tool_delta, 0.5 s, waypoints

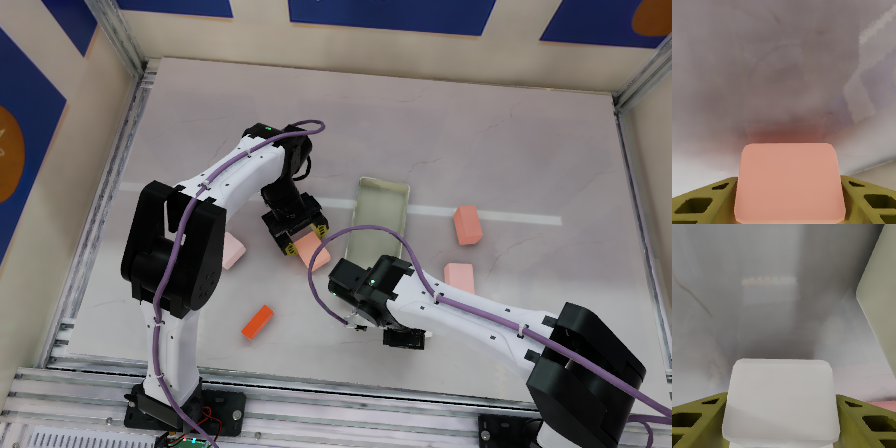R 155 770 128, 37 93 3, 10 -7 99, 46. L -47 771 282, 29 89 -34, 83 -6 55, 46. Camera 802, 1 92 39, 100 -1 0

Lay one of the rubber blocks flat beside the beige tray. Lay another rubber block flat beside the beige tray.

R475487510507486496485 L494489503505493495485
